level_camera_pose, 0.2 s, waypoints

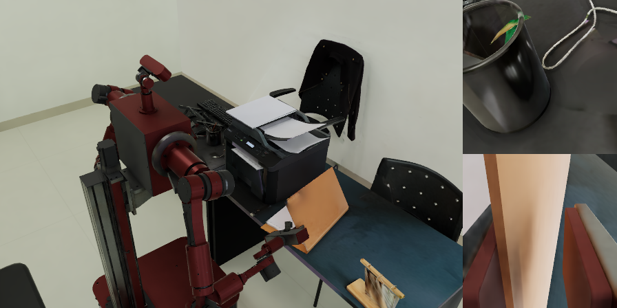R 286 1227 1242, 63 28 73, 73 -54 -42, 16. L -174 1183 1951, 75 40 52, 44 28 -85, 92. Camera 1334, 0 56 83, 100 0 0
R571807561563528573573446458016 L456796738575540552544528415092

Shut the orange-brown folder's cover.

R564811566563528572560424477014
